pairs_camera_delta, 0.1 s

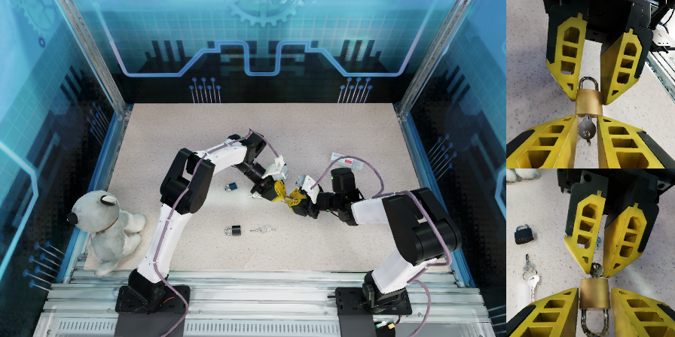R 123 102 978, -83 1 56, 35 -76 54, 24. L 91 88 987, 74 66 14, -37 57 -73, 14. Camera 938, -1 -55 -83

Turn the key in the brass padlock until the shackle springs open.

R: position x=-10 y=-19 z=-14 rotation rx=+3.4 ry=-3.2 rz=-0.2 grip=-6 | L: position x=+13 y=-5 z=-19 rotation rx=+2.2 ry=+4.6 rz=-1.4 grip=-6
